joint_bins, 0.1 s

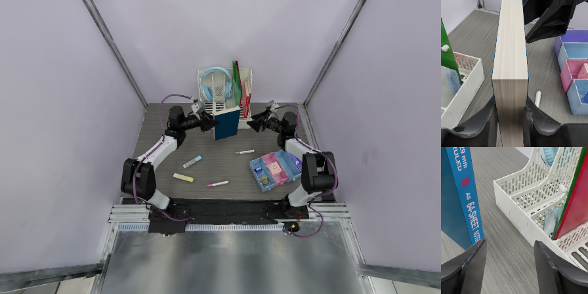R joints 5 92 52 42 -52 3, 418 -131 244, 53 85 1, 85 -53 -5, 45. L joints -17 89 63 24 53 0, 377 47 294, 33 -94 -2, -94 -33 4, 19. Camera -167 10 966, 50 2 -86, 0 -100 -3

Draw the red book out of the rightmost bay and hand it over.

133 132 125 134 147 127 109 122 124 125 127 107 128 0
